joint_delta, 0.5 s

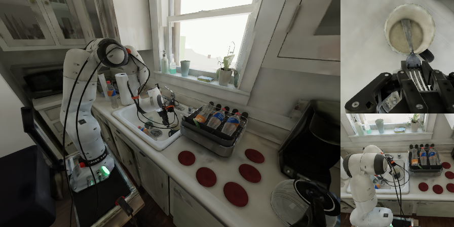R joints 5 21 -5 -135 -49 164 -86, 540 6 -67, 22 -22 -95, -72 -69 -1, 27. Camera 0 -594 563, 58 61 -54, 73 -69 0

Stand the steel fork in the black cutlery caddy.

R489375554441597428426473
